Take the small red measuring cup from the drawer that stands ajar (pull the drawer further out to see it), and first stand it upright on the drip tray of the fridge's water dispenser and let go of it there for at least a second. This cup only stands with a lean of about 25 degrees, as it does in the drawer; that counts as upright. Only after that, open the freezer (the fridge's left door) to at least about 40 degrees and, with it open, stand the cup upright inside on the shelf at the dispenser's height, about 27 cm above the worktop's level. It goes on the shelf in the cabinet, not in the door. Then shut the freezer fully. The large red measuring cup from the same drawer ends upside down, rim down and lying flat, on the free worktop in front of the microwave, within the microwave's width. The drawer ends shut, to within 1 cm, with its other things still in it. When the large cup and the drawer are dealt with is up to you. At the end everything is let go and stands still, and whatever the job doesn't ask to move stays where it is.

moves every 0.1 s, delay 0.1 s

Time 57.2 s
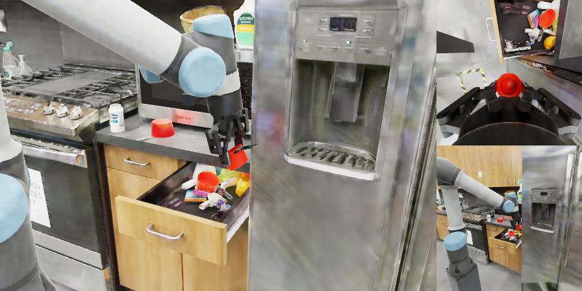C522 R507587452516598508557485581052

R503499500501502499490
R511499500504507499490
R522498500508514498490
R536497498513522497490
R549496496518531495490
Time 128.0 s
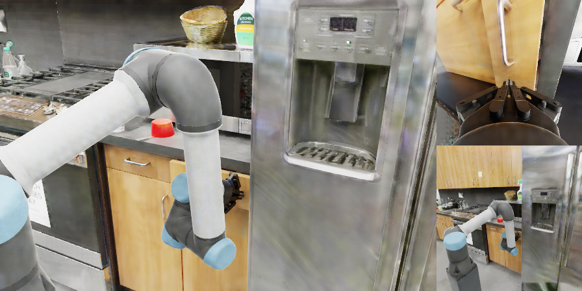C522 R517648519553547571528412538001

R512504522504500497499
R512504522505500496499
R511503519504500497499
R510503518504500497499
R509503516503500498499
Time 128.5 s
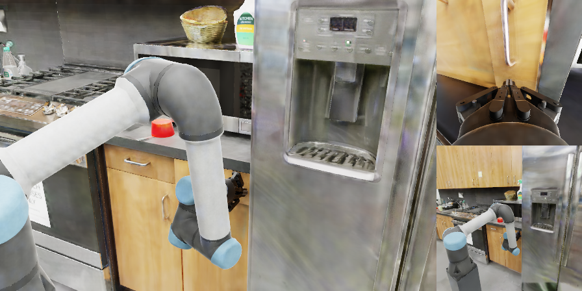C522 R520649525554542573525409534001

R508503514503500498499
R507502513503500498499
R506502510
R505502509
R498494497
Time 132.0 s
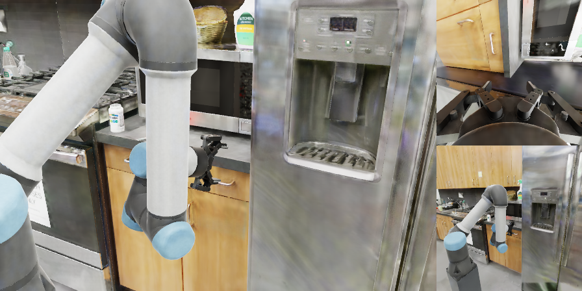C522 R502607488556538574522407530085

hold
hold
hold
hold
hold
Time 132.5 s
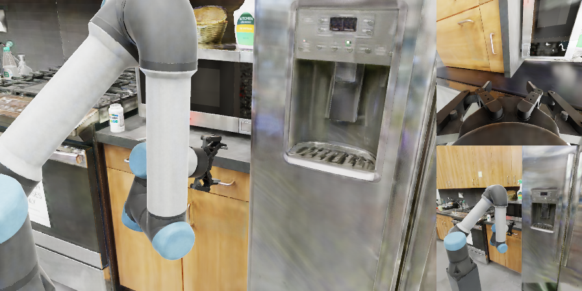C522 R502608488556538574522407530085

done
